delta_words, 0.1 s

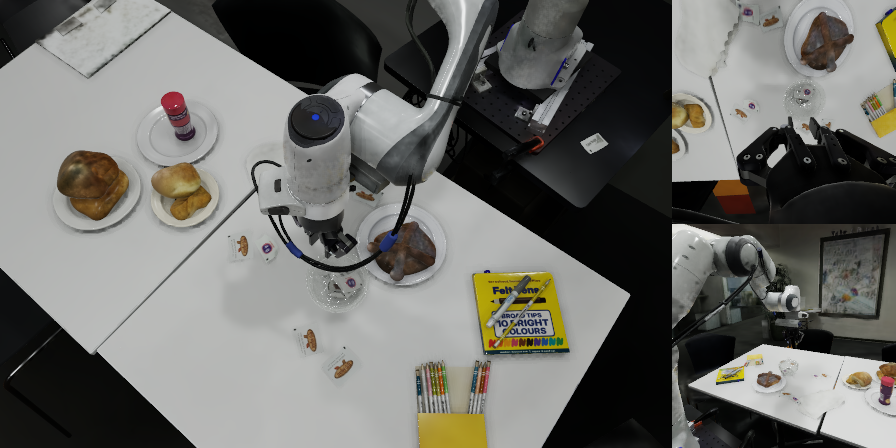R -22 855 397, 0 100 -2, 74 -1 -68, 35. Camera 1037, 0 89 46, 100 0 0

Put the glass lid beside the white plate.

R right 31 down 25 near 16 tipaway 1 ccw 2 open 1
